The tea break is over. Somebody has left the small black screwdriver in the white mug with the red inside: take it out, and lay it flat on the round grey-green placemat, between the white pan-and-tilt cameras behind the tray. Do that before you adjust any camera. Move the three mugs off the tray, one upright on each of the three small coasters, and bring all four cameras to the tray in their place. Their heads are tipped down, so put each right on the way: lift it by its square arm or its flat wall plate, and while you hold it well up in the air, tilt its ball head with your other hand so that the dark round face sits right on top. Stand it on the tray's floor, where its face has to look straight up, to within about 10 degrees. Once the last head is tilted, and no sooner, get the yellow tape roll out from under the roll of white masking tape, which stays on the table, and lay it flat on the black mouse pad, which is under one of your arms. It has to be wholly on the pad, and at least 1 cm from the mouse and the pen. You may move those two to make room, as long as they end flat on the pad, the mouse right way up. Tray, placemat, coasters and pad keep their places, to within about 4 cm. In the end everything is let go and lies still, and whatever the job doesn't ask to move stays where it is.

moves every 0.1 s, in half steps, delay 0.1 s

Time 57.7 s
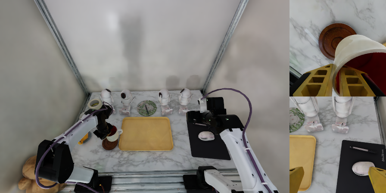C545 R572647354501575566600498500093 L431684343492600504563502578006

L497508492
L497504494
hold
hold
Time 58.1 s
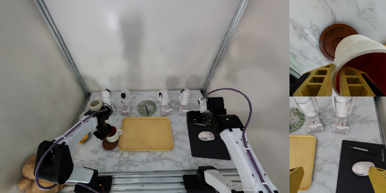C545 R572647354501575566600498500093 L430686343492600504563501578006

hold
hold
hold
hold
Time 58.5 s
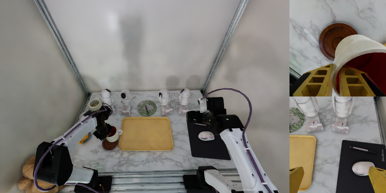C545 R572647354501575566600498500093 L430685343493600505563500578006

hold
L484506486
L473510473
L466510466
L475504475
L484510486
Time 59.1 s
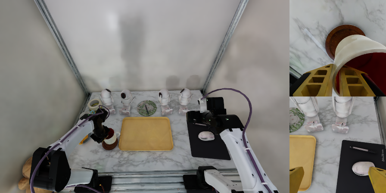C545 R572647354501575566600498500093 L426687339493600506562499579006

L491518489
L491522489
L495520494
L498516504
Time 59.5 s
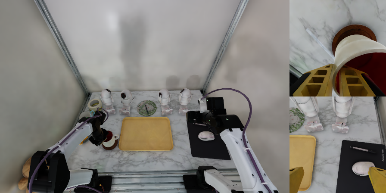C545 R572647354501575566600498500093 L424690336493600504562501578006

L501516508
L501510506
L501512506
L500512504
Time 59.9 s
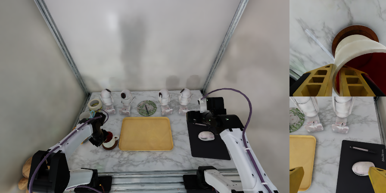C545 R572647354501575566600498500093 L424692336493600505563500578006

L500510504
L500508502
L500506502
L500506502
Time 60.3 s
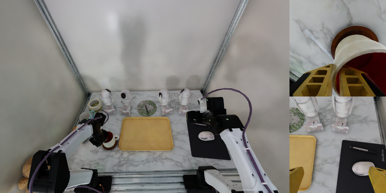C545 R572647354501575566600498500093 L424692336493600506563500578006

L500504500
hold
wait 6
L500502500500502500540
L500502500500500500540
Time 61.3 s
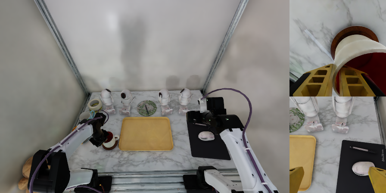C545 R572647354501575566600498500093 L424693336493600506563500578011

L500502498500500500540
L499502494498500500540
L499502494498500500540
L499502494496500502523
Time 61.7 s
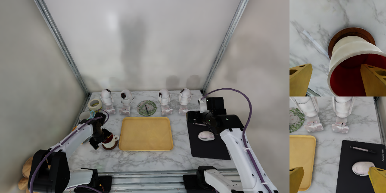C545 R572647354501575566600498500093 L424693338494600508563498578077

L499502494498500502507
L499502494
L497502494
L497502494
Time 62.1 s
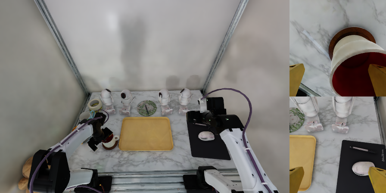C545 R572647354501575566600498500093 L424693338494600508563498578091

L497502494
R502520518502502502500 L499482492
R504540534506502501500 L497462492
R505558548510504501500 L499432492
R506558558514506500500 L500404500
R506532554514506500500 L500414504
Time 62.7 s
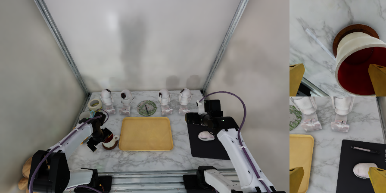C545 R573654356502575566600498499093 L424689336493600505563500578092

R505528560516506500500 L494416503511512505500
R507532564518508500500 L486418502515522512500
R509550565518508500500 L478406517524534517500
R509558567518510500500 L471400531532540521500
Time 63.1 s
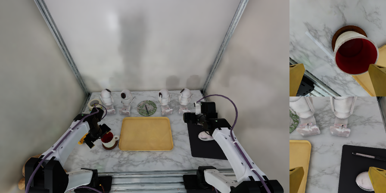C545 R573660362502572569600499498093 L424680337493599508565498576092

R510550571520510500500 L464406538533544523500
R510542575524510499500 L462414540533544523500
R511540577524510499500 L460420543535544522500
R510542575524510499500 L463420546537544522500
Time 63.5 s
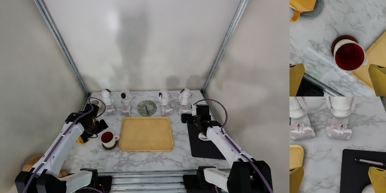C545 R574674371504570572600499495093 L420668341488596525580494559092

R510542575524510499500 L466418552541546524500
R510544573524510499500 L469412562545546523500
R510538569524510499500 L473414561547544521500
R509530563524510499500 L478416559546542517500
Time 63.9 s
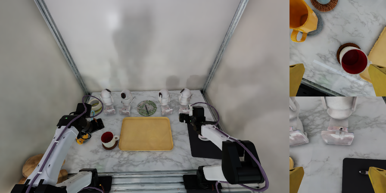C545 R575683379506566575600499493093 L415663344487593535590496544092

R508520555522510500500 L488422556542538513500
R509506541520508500500 L497434547535530510500
R508506533516508500500 L501438544533526508500
R507508527512506499500 L498438540531522507500
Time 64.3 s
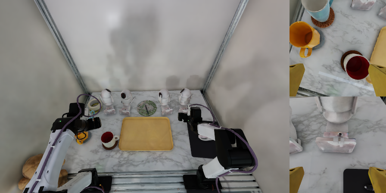C545 R576689386509560580599500490093 L411657348487587547596499528092

R505516526508506499500 L496438539533518504500
R504520522506506499500 L496438537531516505500
R504516522508506499500 L498438536531516505500
R504514520508506499500 L500438536531516505500
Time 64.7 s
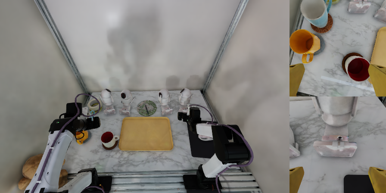C545 R576691389509558581599500489093 L411656349488585551598500522092

R504514520508506499500 L498438536531514505500
R504514516506504501500 L498438536530514503500
R501512512 L500440534528510503500
R501508508 L502442532528508501500
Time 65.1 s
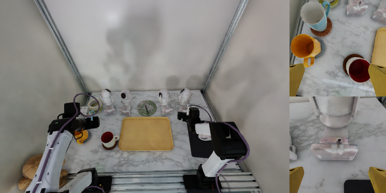C545 R577693391510556583599500488093 L410654350490584554599501517092

R501508506 L503444530526506501500
R500510504 L503444530526506501500
R500512504 L501444528526506501500
R500510502 L501444528526504501500
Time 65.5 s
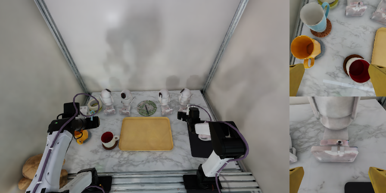C545 R577693392510554583599500487093 L410654351491583555599501515092

R502506500 L501448524524504501500
L500462520518502500500
L499482512508502501500
L499498506
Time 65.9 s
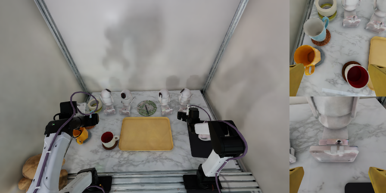C545 R577693392511554583599501486093 L410647354492577564599500514092

hold
L500504500
L500506500
L500506500
L500504500
L500506500
L500504500
L500504500
hold
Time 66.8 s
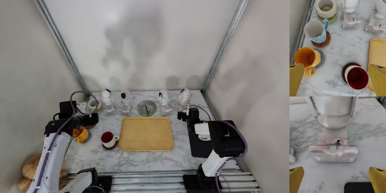C545 R577694392511554583599501486093 L410647355492576564599500513092

hold
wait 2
R497506506 L500502496
R497508512 L500502496
R496510517 L500502496
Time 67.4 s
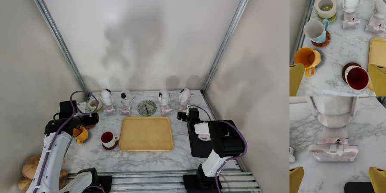C545 R577694392511555583599501486093 L410647355492576564599500513092

R497500525 L500502496
R497488530506498501500 L500502496
R498482536508498501500 L500502496
R498474536510498501500 L500502498
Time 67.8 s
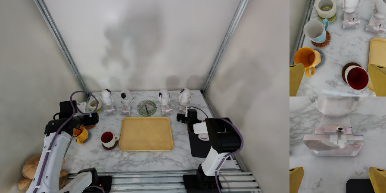C545 R576700392511559580599500487093 L410647355492576564599500513092

R498474532510498501500
R499474526510498501500
R499474524510498501500
R499472524510498501500
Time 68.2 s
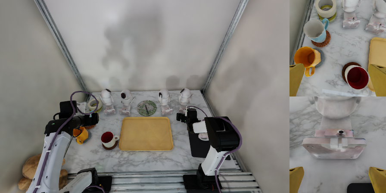C545 R576700393511558580599500487093 L410647354492576564599500513092

R499474524510498501500
R498476520508498501500
R499486512
R500494504
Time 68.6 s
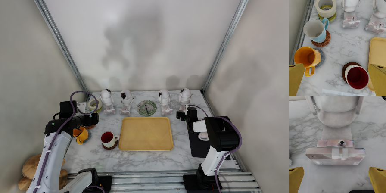C545 R576697396511555583599500487093 L410647354492577564599500513092

hold
hold
R497506512
R496512523
R498514520
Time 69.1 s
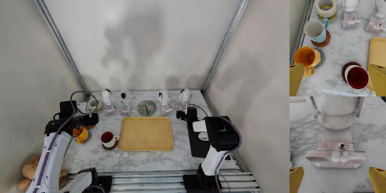C545 R576697396511555583599501487093 L410647354492577564599500513092

R500514518500502500500
R502512514
R504510518
R506510517
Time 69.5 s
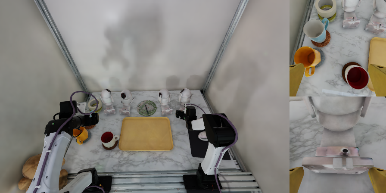C545 R576699400511555583599501487093 L410647354492577564599500513092

R506510515
R504510516500504498500
R504508514
R505506509
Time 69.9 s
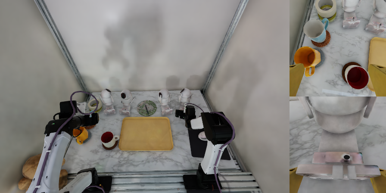C545 R576701402511555583599500486093 L410647354492577564599500513092

R506504503
R506504499
R504504500
R504504500
R504504500
R504502500
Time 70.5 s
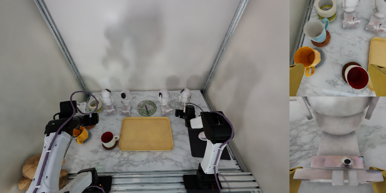C545 R576701403511555583599500486093 L410647354492577564599500513092

R504500500
R504500500
R504500500
hold
hold
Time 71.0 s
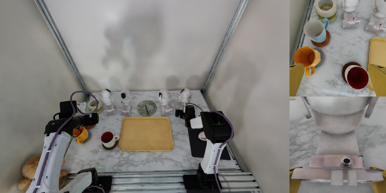C545 R577702403512555583599500486093 L410647354492577564599500513092

hold
hold
hold
R500500500500500500460
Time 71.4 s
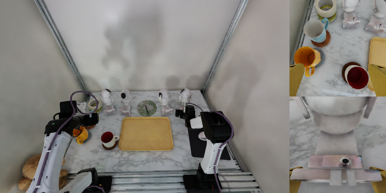C545 R577702403512555583599500485093 L410647354492577564599500513092

R500500500500500500460
R500500500500500500460
R500500500500500500460
R500500500500500500460
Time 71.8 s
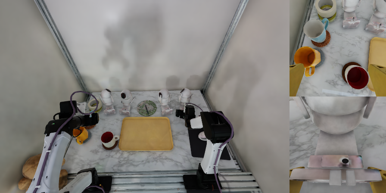C545 R577702403513555583599500485088 L410647354492577564599500513092

R500476500 L511494511494496485500
R500454500 L521488522489492471500
R500426500 L527484529484490462500
R500398500 L535486524481490456500
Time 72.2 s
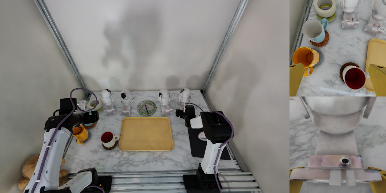C545 R577701403513556582599500485088 L411646357494579562599495515092

R500388498 L533494510483490460500
R491370491520504496490 L533496504482490462500
R484352486535506492490 L530498503482490462500
R477338478547510489490 L531494509481490460500
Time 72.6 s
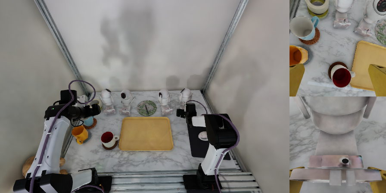C545 R577698400513563576599498485088 L414643361504582557596482520092

R480360484543508491490 L525500503485494470500
R477374476545510489490 L524500501485494470500
R474384467545514487490 L526498501482494468500
R466382449549514487490 L527494507482492464500
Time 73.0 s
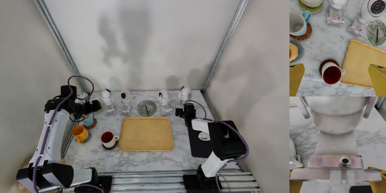C545 R572687394519556581598492483088 L417641364514584552592469525092

R472378469549512491490 L523498504485494470500
R472368479555514492490 L524500501482494468500
R466366480557518492490 L526498501482492466500
R452372465557518490490 L529494509482492464500
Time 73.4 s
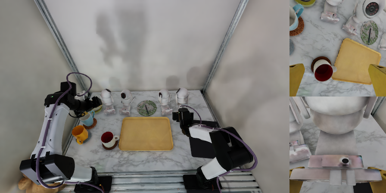C545 R565683386524548584597484481088 L419640367522585548587460530092

R463382472552514494490 L525498503484494468500
R466386482550516494490 L526498501482494468500
R462390486547518493490 L526496501480492466500
R448394486547520491490 L529492507480492462500
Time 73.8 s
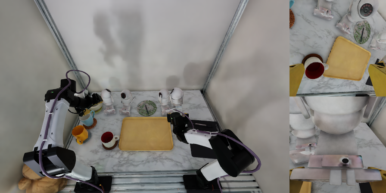C545 R555677381527536589595478480088 L422638370531584545580452535092

R453408489542514493490 L525498503482494468500
R452418501538516494490 L524498501480494466500
R449418512537516492490 L526496501480494464500
R434414517539516492490 L529492507480492462500
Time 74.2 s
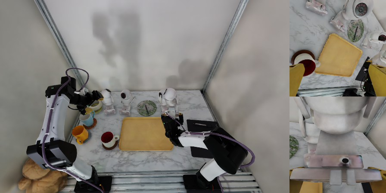C545 R545673379531525592593471477088 L424637372540582542572444541092

R441418513536512496490 L526496501482494468500
R443420512534512496490 L526496501480494466500
R445422512532512496490 L528492501480494464500
R429428516529512493490 L529490507477494460500
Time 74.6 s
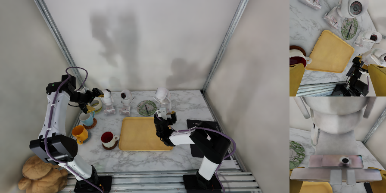C545 R533670382533513593589463474088 L427635375548579539564438546092

R441434509526508497490 L525496503480494466500
R438436507524506495490 L527494503480494464500
R440438507521506494490 L527492503478494462500
R425440512521504490490 L529486507477494460500
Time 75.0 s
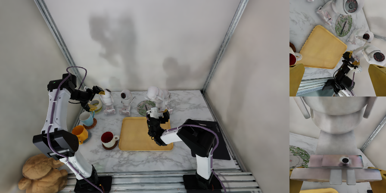C545 R523668384534505594586457471088 L429634377555575537556434551092

R436444505517502494490 L525492505480494466500
R434446501515498492490 L526494501478494464500
R432444502515498490490 L527490503478494462500
R418444505515498488490 L529486511477494458500
